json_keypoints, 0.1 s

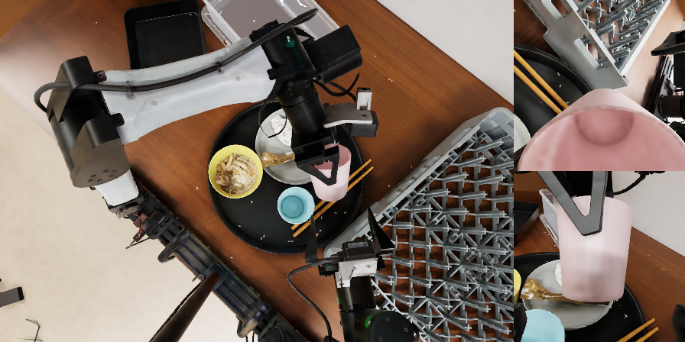R 247 -96 195, 66 73 -19, 76 -63 16, 93. L 304 -17 202, -17 -74 -65, -63 -42 65, 75. Camera 149 6 769, 11 11 -99, 67 -74 -1
{"right": {"points": [168.2, -183.7, 217.4, 204.3, -60.1, 185.8, 289.5, -131.7, 204.3]}, "left": {"points": [324.2, 72.2, 280.0, 274.2, -37.2, 233.2, 334.5, 3.0, 171.6]}}

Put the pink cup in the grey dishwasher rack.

{"right": {"points": [174.6, -174.2, 212.3, 210.9, -50.6, 180.9, 296.0, -122.3, 199.6]}, "left": {"points": [325.9, 74.0, 281.9, 277.9, -35.3, 235.8, 333.0, 1.7, 176.6]}}
